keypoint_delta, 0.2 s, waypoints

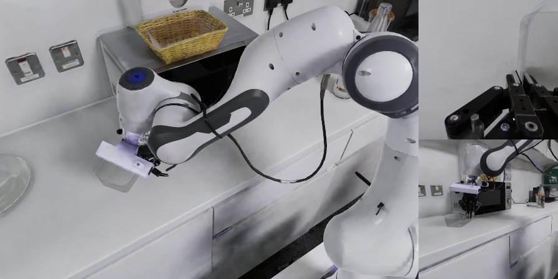R -187 700 585, -13 98 14, -91 -18 38, 8. Camera 741, 0 71 70, 100 0 0

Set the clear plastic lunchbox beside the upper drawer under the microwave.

R498501500493499505508501498
